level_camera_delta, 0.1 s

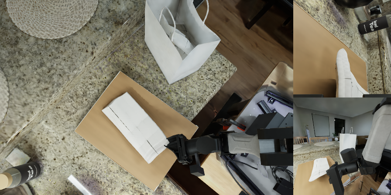R 68 958 -44, -89 39 -24, -45 -85 27, 8. Camera 1066, 0 99 13, 100 0 0

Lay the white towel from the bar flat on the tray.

R508517499524499504492
